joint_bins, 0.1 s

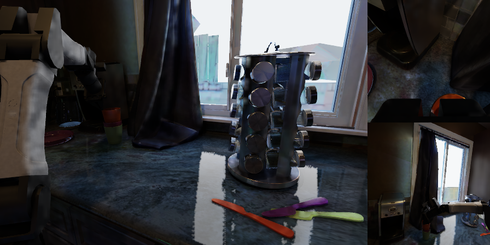R joints 38 120 107 -27 4 -1, 448 339 158, 65 42 -64, 58 -81 5, 1. Camera -81 -337 297, 85 46 -26, 47 -88 -2

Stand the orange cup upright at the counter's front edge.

127 122 127 121 128 127 0
